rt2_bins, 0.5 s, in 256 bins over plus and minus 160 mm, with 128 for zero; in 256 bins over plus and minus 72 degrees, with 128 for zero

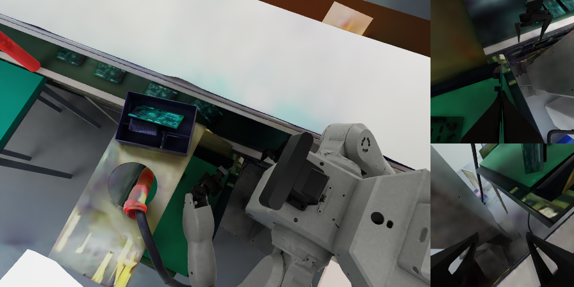R 111 -175 50, 22 81 -55, 84 -44 -31, 89. L 295 19 185, -17 -59 -79, -97 25 2, 2. Camera 244 141 1275, 13 -23 -96, -86 -51 0

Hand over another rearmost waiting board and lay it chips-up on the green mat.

0 128 128 128 128 128 128 0 169 153 135 129 95 140 255
